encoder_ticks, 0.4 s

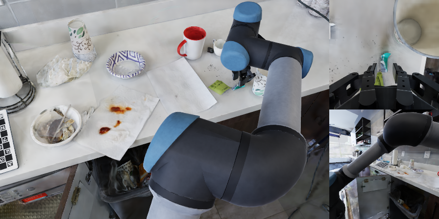R joints -221 -39 49 -107 -96 41, 712 -466 51, 1 -16 -99, -99 -14 1, 30. Camera 151 8 759, 57 -19 -80, -31 -95 0
-461,1608,2608,829,955,2517,30

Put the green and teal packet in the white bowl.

-465,1625,2598,829,961,2523,30
